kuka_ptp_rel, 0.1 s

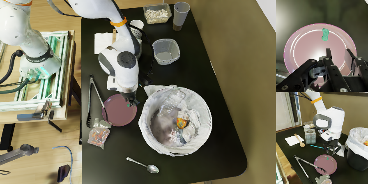R joints 7 29 -33 -133 31 154 90, 441 -255 92, -1 -3 -100, 63 -77 1, 31. Camera 464 -661 994, 2 45 -89, 100 -6 0

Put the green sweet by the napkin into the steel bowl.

PTP_REL {A1 -0.16, A2 0.11, A3 0.13, A4 0.19, A5 -0.12, A6 -0.13, A7 -0.12}
GRIP(30.2)
